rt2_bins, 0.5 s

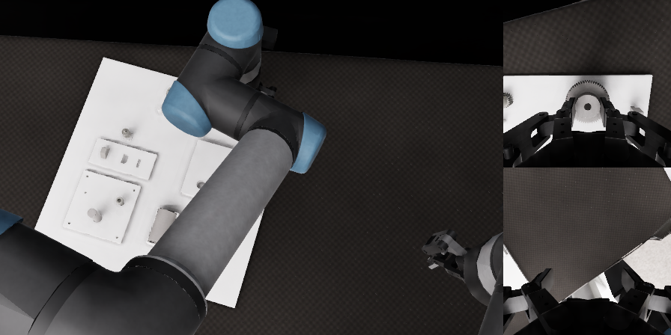R 328 -247 310, -1 -1 -100, -64 -77 1, 85. L 673 60 54, -1 1 -100, -25 -97 -1, 31. Camera 239 20 1111, 28 1 -96, 4 -100 0

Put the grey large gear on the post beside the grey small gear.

0 128 128 128 128 128 128 0 128 128 128 128 128 128 255
